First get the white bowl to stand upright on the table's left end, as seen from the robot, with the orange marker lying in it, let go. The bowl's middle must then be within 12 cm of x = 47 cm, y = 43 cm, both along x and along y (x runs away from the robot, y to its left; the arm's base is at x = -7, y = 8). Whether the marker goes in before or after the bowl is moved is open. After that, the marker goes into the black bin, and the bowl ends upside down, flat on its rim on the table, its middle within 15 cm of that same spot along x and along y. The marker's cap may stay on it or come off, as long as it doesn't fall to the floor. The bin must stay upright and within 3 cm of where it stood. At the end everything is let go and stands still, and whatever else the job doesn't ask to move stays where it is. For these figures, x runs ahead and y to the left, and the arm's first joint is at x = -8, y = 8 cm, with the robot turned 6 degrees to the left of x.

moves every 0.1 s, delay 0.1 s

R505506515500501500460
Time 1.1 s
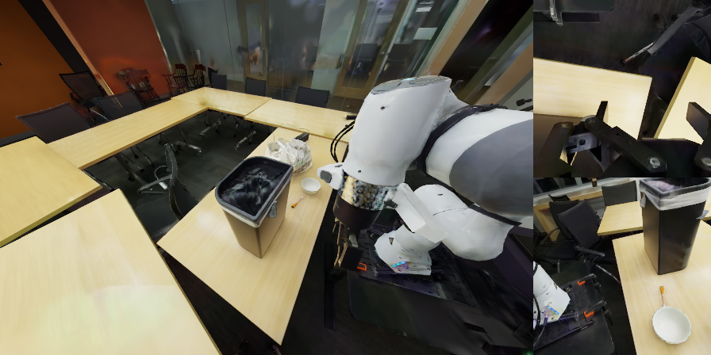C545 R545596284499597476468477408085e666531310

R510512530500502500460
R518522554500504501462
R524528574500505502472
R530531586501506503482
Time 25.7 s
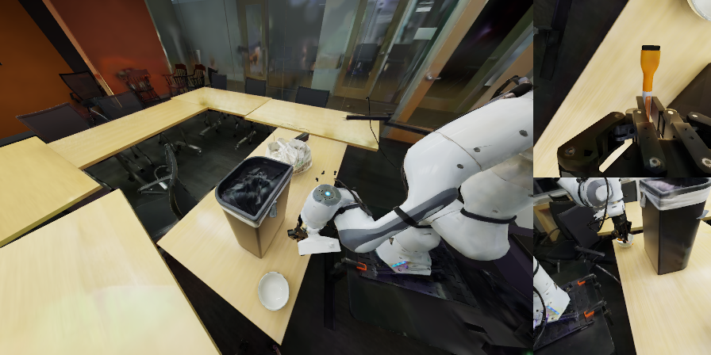C545 R532665314491599510402493483010e634533314

R445504438526467506491
R446509443526465506491
R446512445526465507491
R447526451521472505491
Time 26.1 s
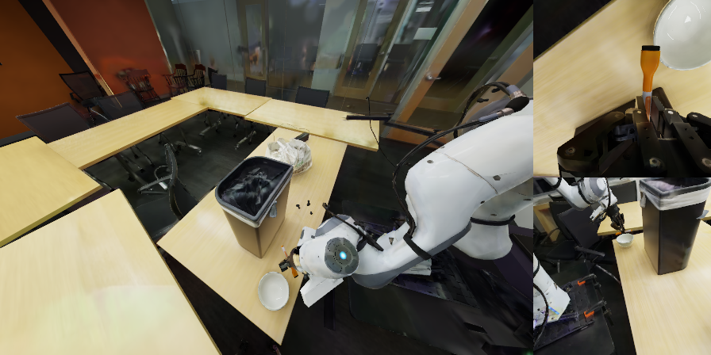C545 R520664297478594526413494450010e626535308

R449539456516480504491
R457544468510489502491
R464543477507495501491
R474532486504498501491
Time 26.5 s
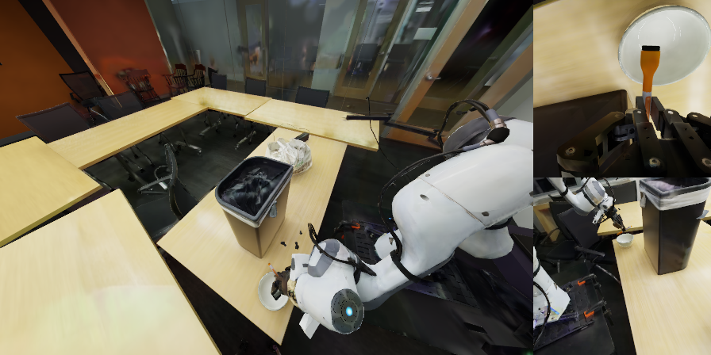C545 R509672285468589534427500432010e615542301

R481520490503499502491
R487512493
R491507494
R494506494
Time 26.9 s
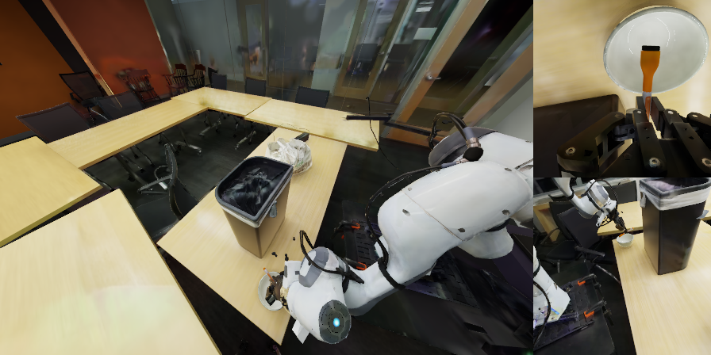C545 R505676284468588534427500431010e609545299

R495507494
R496508495
R496507497
R497504499
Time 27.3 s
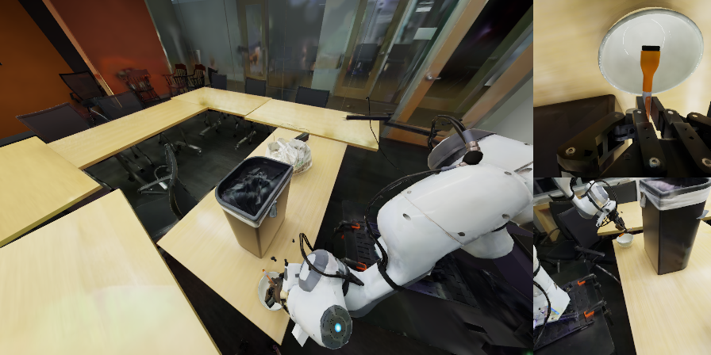C545 R505677282467587535427500431010e609546298

R498501501
R499499501
R500498501
R501498501
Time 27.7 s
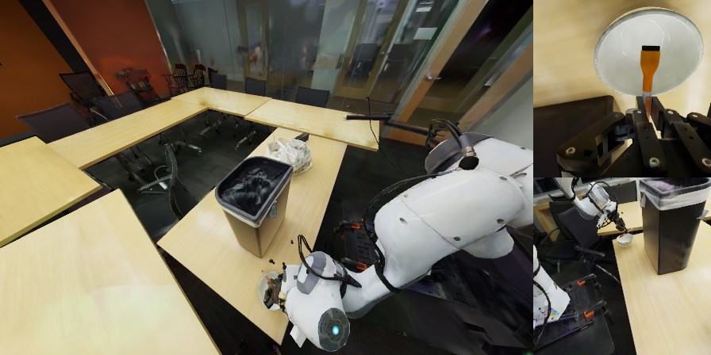C545 R504678282467587536427500431010e607547297

R502499500
R502499500
R502499500
R502499500
R502499500
R502499500
R501505500
R501511500
R500521499
R499531499
R497536498
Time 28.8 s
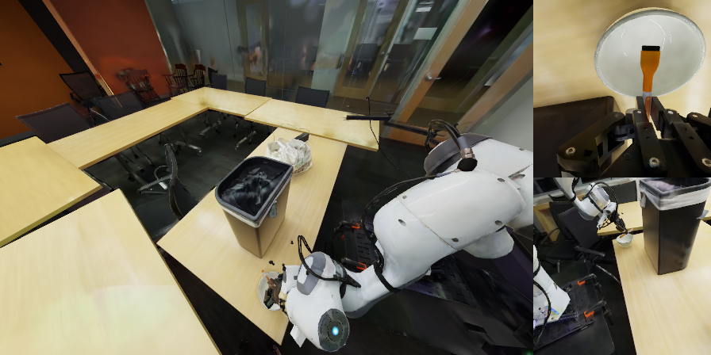C545 R504680282467587536427501431010e607548296

R495537497
R493530497
R492523497
R492514497
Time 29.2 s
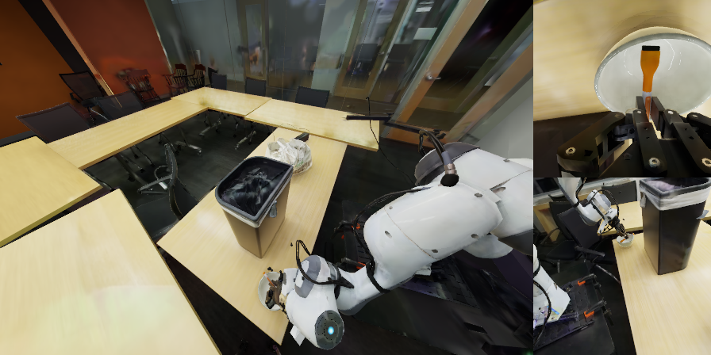C545 R505689283468587536427502431010e603552294

R492508497
R493505497
R494504497
R495504497
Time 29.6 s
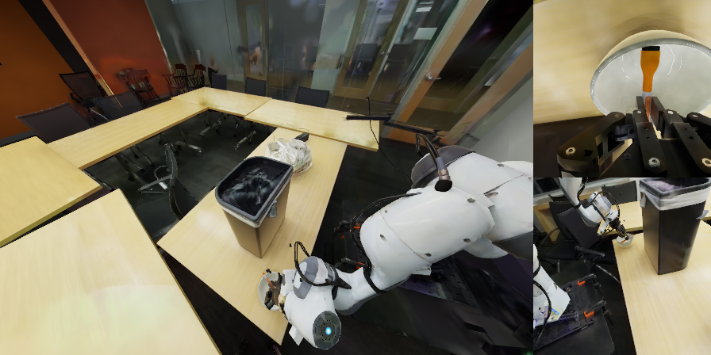C545 R504690282467587536427501431010e601553294

R495504497
R496504498
R497504499
R498502499
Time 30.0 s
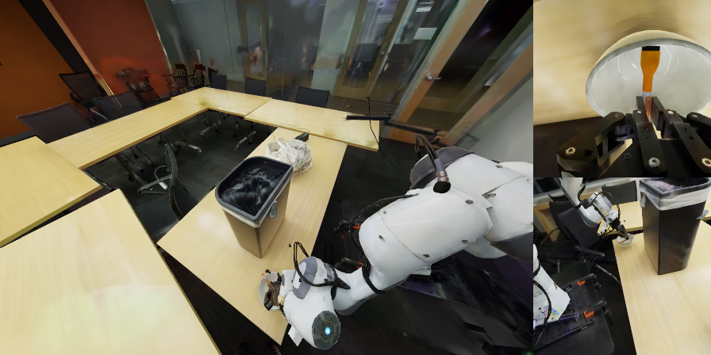C545 R503691282467587536427500431010e601553293

hold
hold
hold
hold
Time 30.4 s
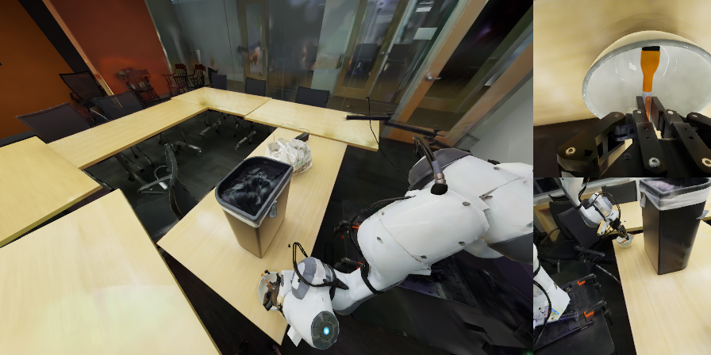C545 R503691282466587536427500431010e600554293

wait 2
R501499501500501500527
R501499501500501500527
R501499501500500500526
R501499501500500499517
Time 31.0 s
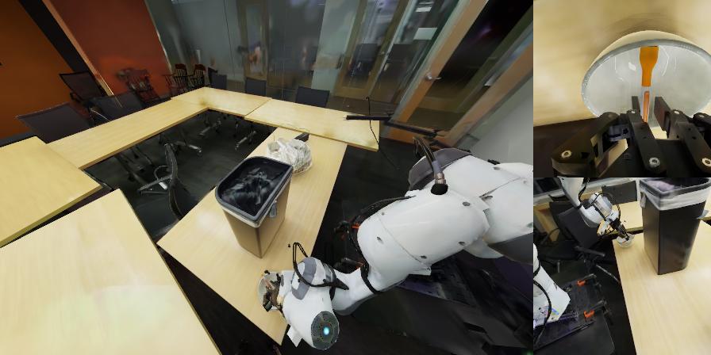C545 R503691282466587536427500432029e600554293

R504490498500500499508
R506481495
R513468496500498504500
R522459498501497509500
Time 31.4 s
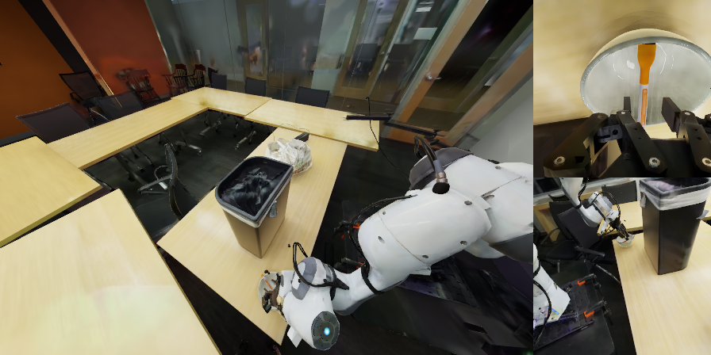C545 R502689280465587535428498431037e603552293

R530463507502495514500
R535471514501493518500
R535483517500493518500
R533491518499494516500
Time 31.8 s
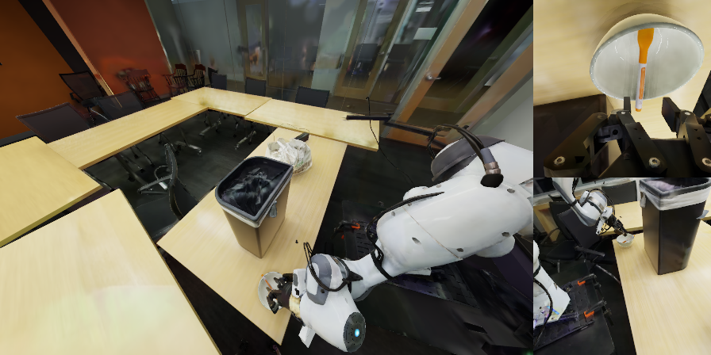C545 R507680283447578535434488426037e610546294

R526497514499495512500
R520499509498496509500
R515499506499497507500
R511499506499498507500
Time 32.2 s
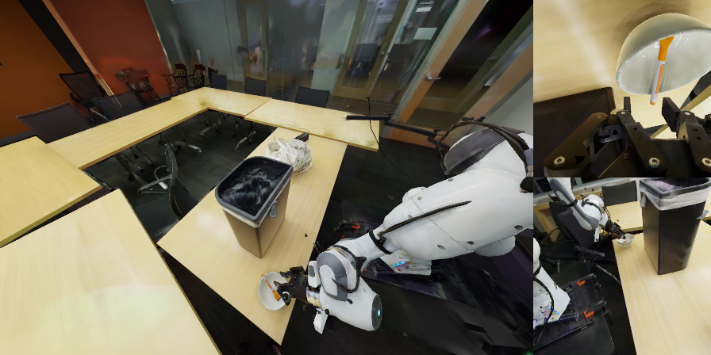C545 R512680286438572532439481423037e613544295

R510498507500498507500
R509498509501498508500
R509500509501498508500e488497559
R508502510500498508500e479502585
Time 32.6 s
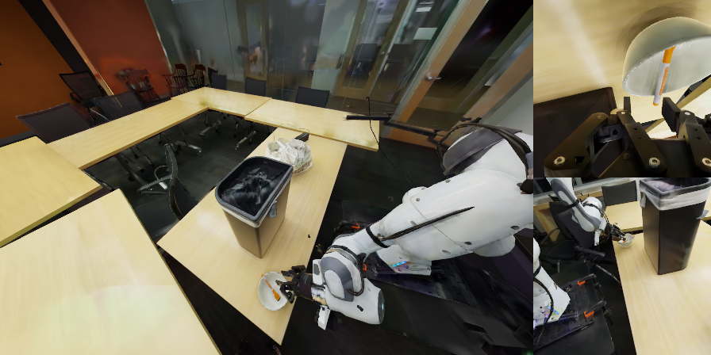C545 R513682287433568530442478421037e613544297

R503508514499498508500e470513597
R497514515499498508500e464523598
R492520512498499507500e460531590
R487526507497500506500e458539581
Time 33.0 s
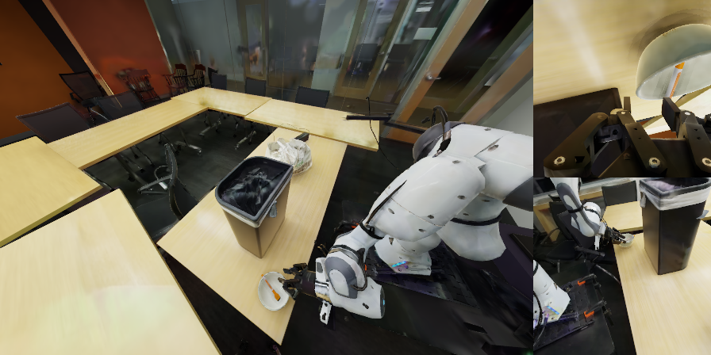C545 R515685290429564530445478419037e607545311

R486526502496501504500e462540568
R488525499496501501500
R491518496
R493509494e488517519
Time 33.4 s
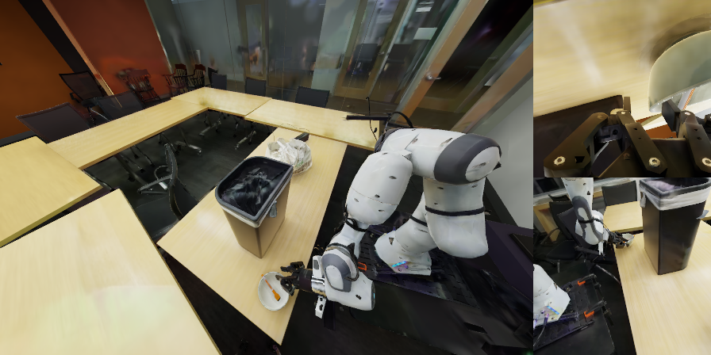C545 R513692293427562529446473420037e598553328

R495502495e494509512
R497498497
R498498499
R498498500
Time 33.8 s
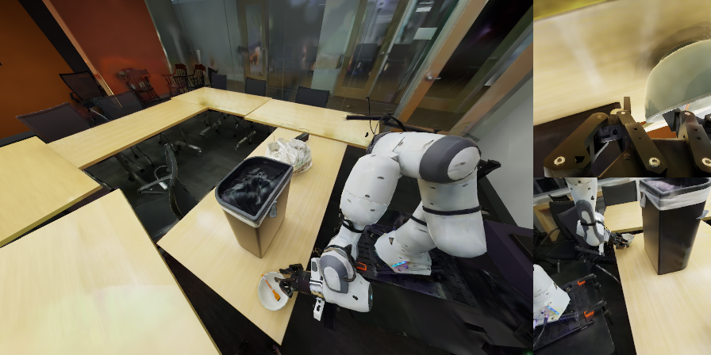C545 R512694291427562528446472421037e596557331

hold
hold
hold
hold
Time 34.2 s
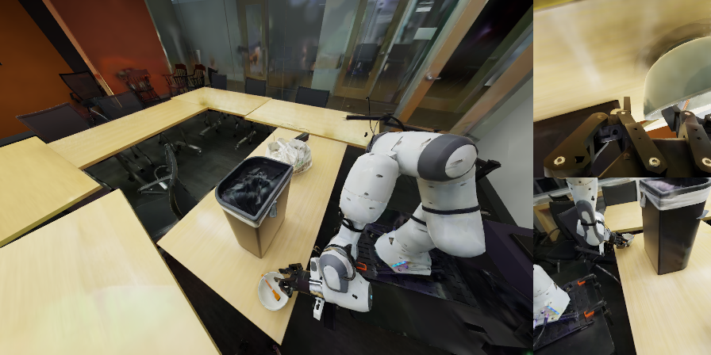C545 R511693292427562528446473420037e596557332

hold
hold
hold
hold
R500499500500500500463
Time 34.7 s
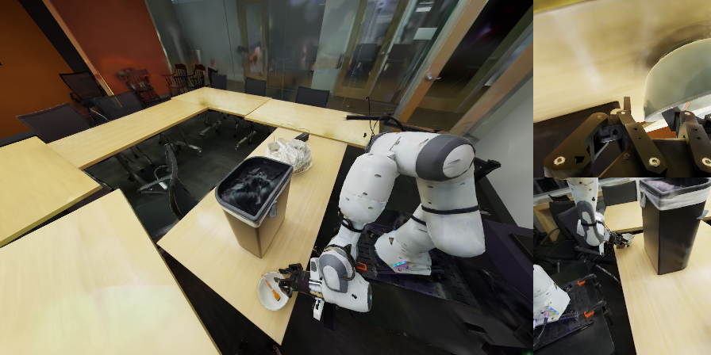C545 R511693292427562528446473420037e595557333

R500499500500500500463
R500499500500500500467e498508516
R500499500500500500476e498511522
R501501501500500500485
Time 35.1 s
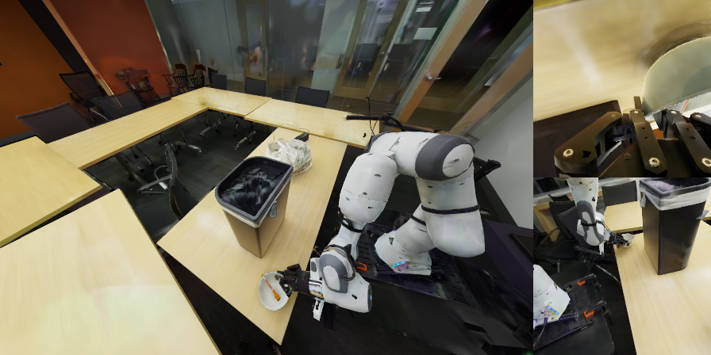C545 R511693291427562528447473420012e595558333

R502504503499500500492
R503490501500500500492e506504522
R505476500500500500492e515494520
R507454498
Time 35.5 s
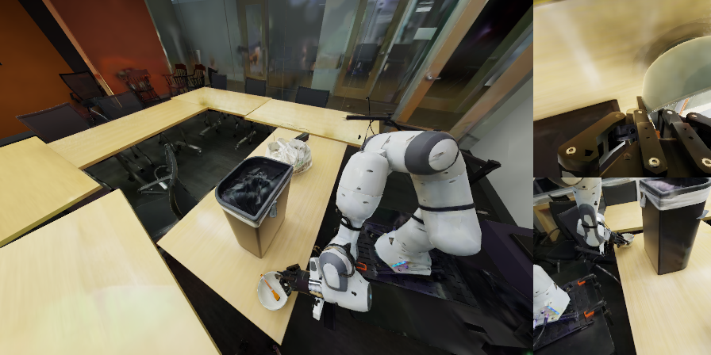C545 R511692291427562528447473420008e596559339

R508436499500502500492
R511421500501504501492
R514411501502505501492e571435469
R517408504504506502492e580431453
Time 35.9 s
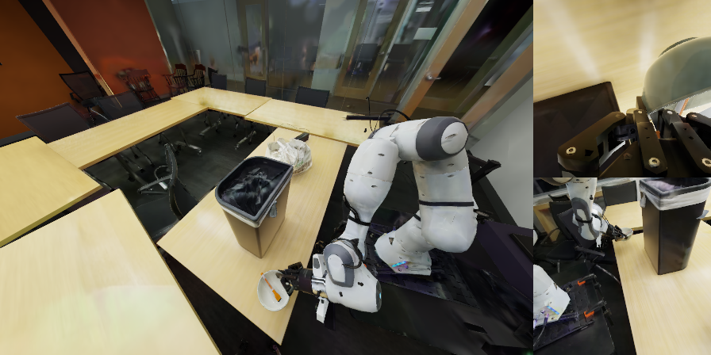C545 R512678290429564528444471422008e605554344

R519411508505508502492
R520417511505510502492
R520423512506512501492
R520425511505514500492
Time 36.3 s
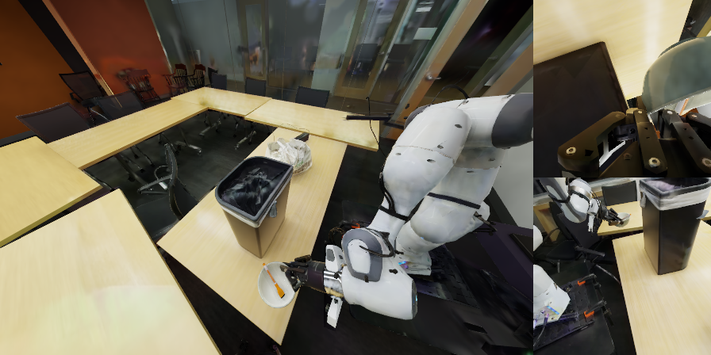C545 R516647291431563535437471428008e626540340

R518422509503515500492
R516415506501516500492
R515407504499517500492
R513403505498517499492
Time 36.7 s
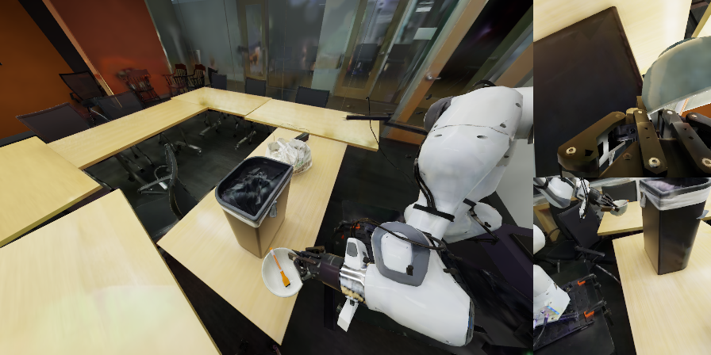C545 R521624294437560549426473438008e637537343

R512401505497517499492
R508405512498516499492
R505408517498516499492
R497419532499513499492
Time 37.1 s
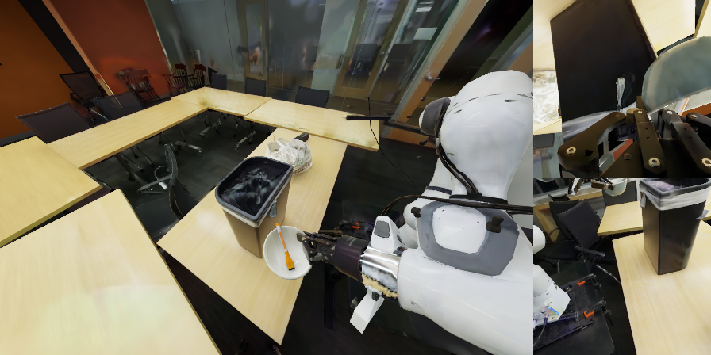C545 R525596299445561558417472451008e641539349

R491428544499511499492
R483447559499507499492
R477462569499505499492
R471478576499501500492
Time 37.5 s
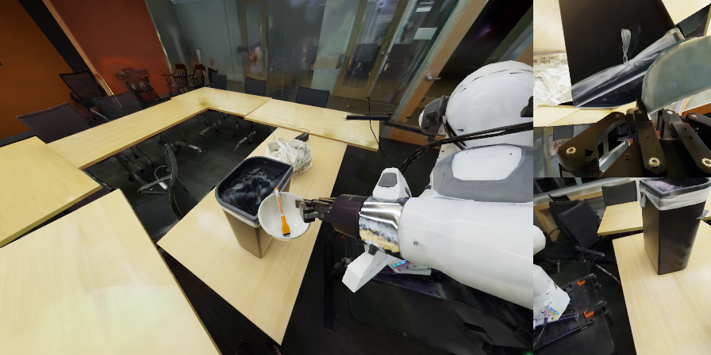C545 R522579316452562562413473459008e644541354

R467489579500498500492
R462497578499495500492
R461501577499493501492
R459500574501491500492
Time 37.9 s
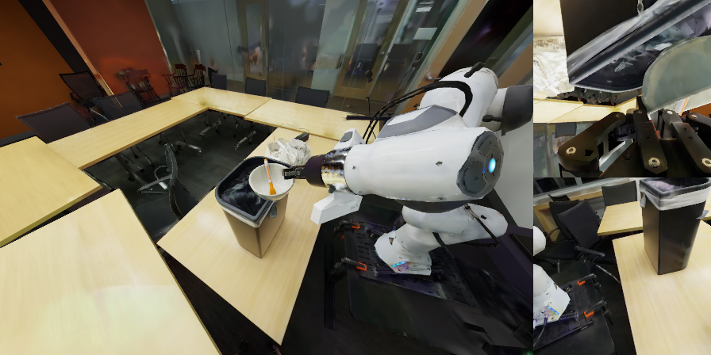C545 R515577340452562562413474459008e647545362

R459498572503489498492
R460491557511483491492
R461484544519478485492
R463478524525474481492
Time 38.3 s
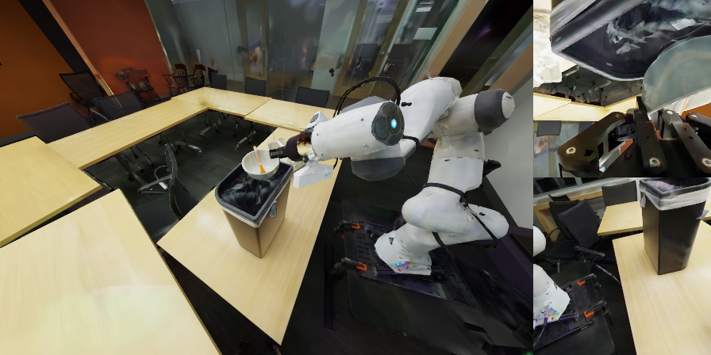C545 R506580364449562560417482448008e649552370

R464474509529472478492
R464473496532470477492
R464473489535470476492
R467476487532474479492
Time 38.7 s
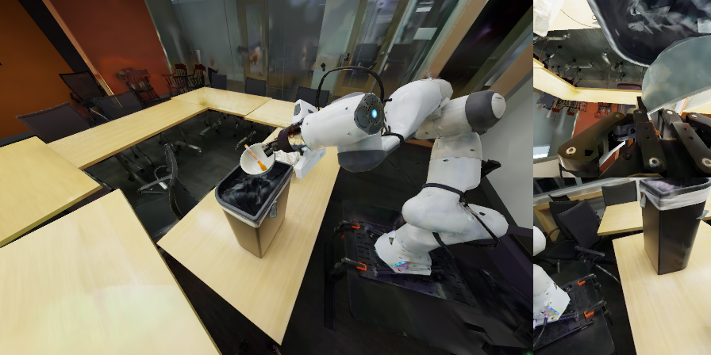C545 R499576370446559560436517425008e647553371

R471478487528478482492
R477481490520486489492
R482483492513493494492
R485485494508497498492
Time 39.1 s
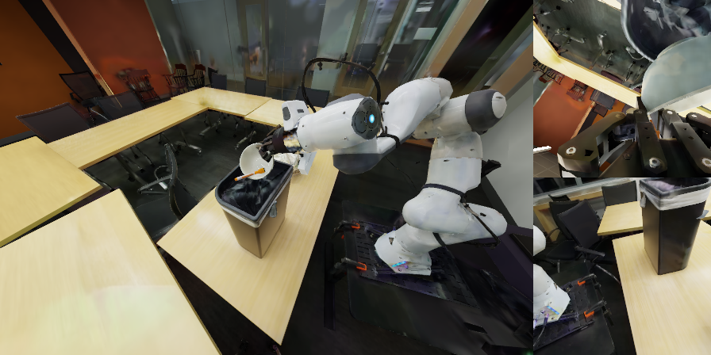C545 R495574368443555561459546421008e644551369

R486487494505499500492
R486487494504499501492
R487488494504500502492
R489489494503500502492
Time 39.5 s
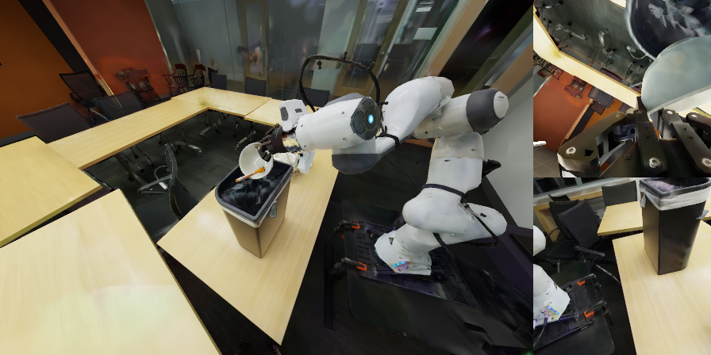C545 R493572367442554561461548421008e643550368

R492491495503501501492
R496495497
R499498499
R501502500
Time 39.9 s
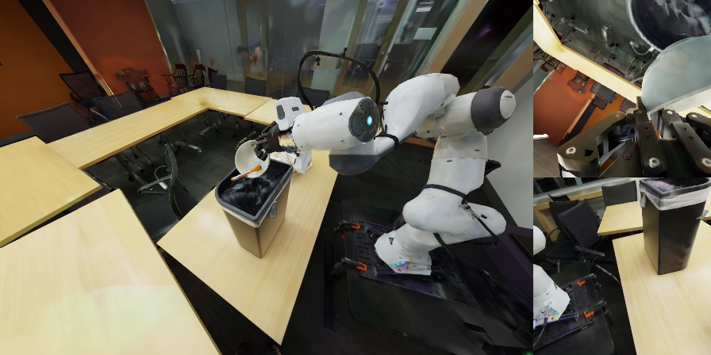C545 R491570366442551563460550423008e642548365

R502504501
R502505501
R502504500
R502503499
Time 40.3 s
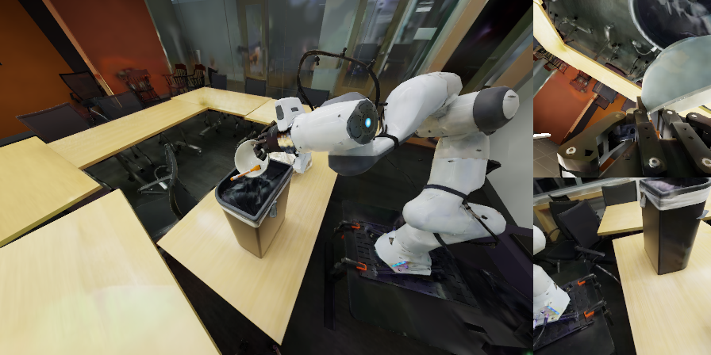C545 R491570366442551564459550424008e642548364

R502502499
R502501499
hold
hold
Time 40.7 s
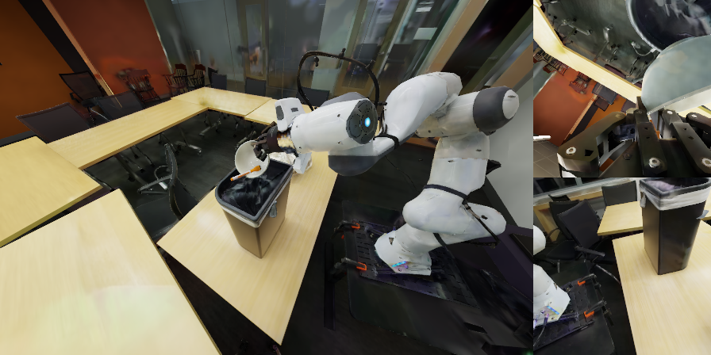C545 R491570366443552564459549423008e641548364

R498499496507494495492
R494497493514490489492
R489495487525483480492
R484494483535479474492
R480495479541477470492
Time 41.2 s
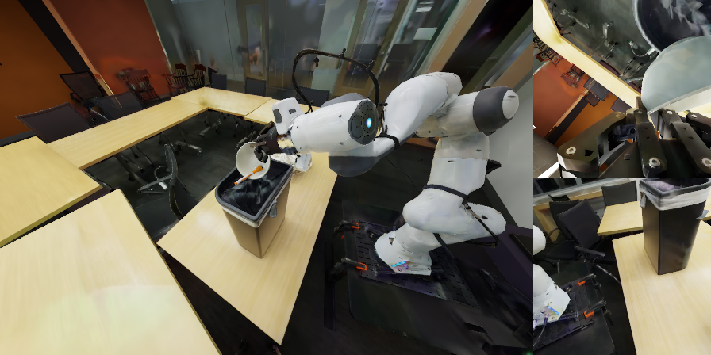C545 R490570364441551563474562426008e641547363

R478495478545477469492
R479497478546478468492
R480497480547478468492
R482499481548479468492
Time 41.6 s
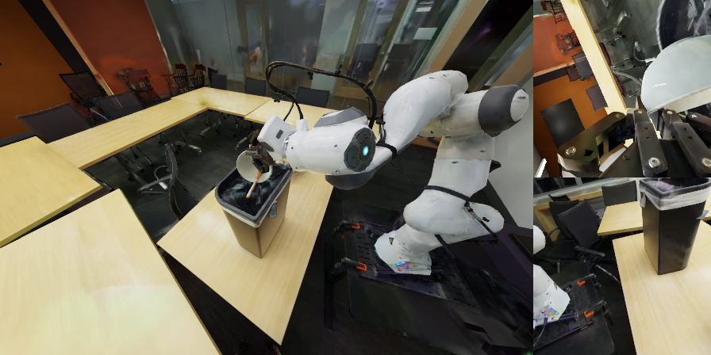C545 R485572356440545566513587453008e637544357

R484502482548479469492e490482459
R488507484548480469492
R491512485548482469492
R494512488543485473492
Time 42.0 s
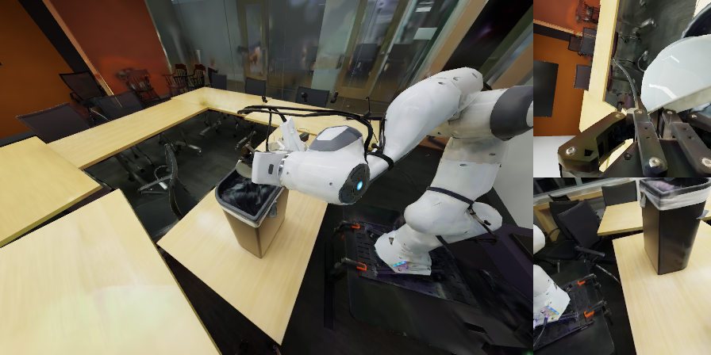C545 R481575351437536569547588498008e634540349

R496510490537488477492
R497504493526492485492
R497499497517495492492
R499488489511497496492
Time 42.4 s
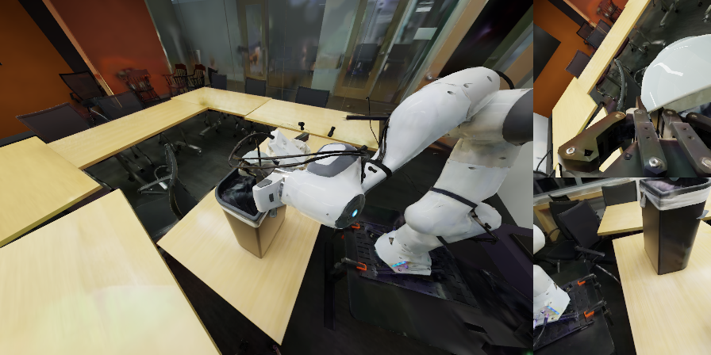C545 R481579348435529571563573528008e633538343

R501480480508498498492
R506470463507498499492
R510463450506499499492
R516464438506500499492
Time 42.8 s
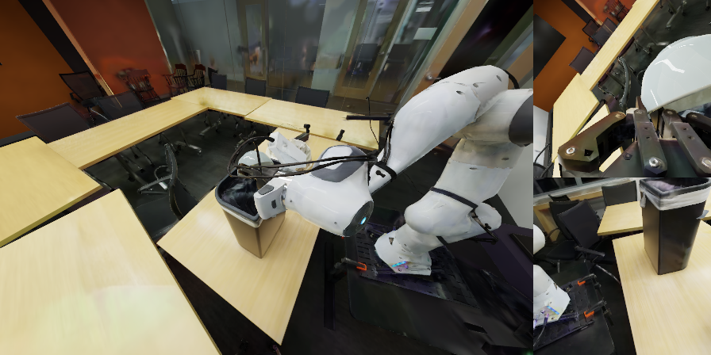C545 R481574339433527569563571533008e634537340

R519469431507501499492
R522479423508501499492
R523486418508501499492
R523491414508501499492
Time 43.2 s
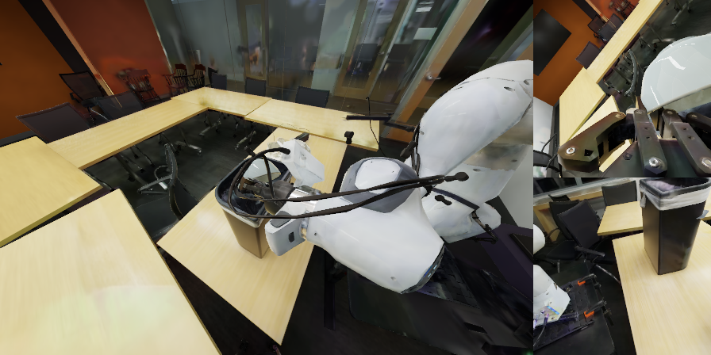C545 R487569315431527567562569537008e634535332

R523492414508501500492
R522501417508500501492
R520510420509500502492
R515531434509500503492
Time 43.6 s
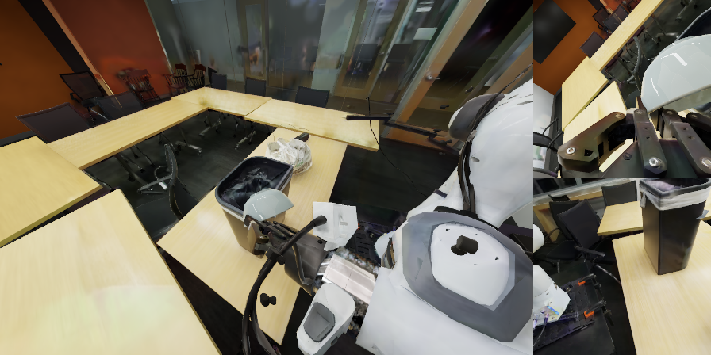C545 R494574287429527564563566542008e635533316

R509546445509499504492
R502561465510498505492
R498573480510498505492
R494581494510498505492e511532409
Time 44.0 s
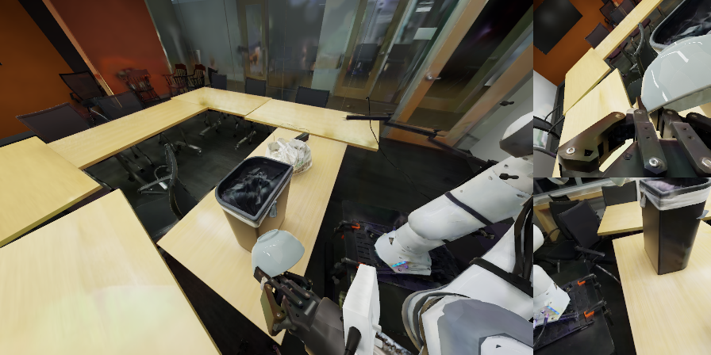C545 R497592271425524562560564548008e639535293

R491585501509498504492e504539413
R491585502509497504492
R490585500508496504492
R490586498508496504492
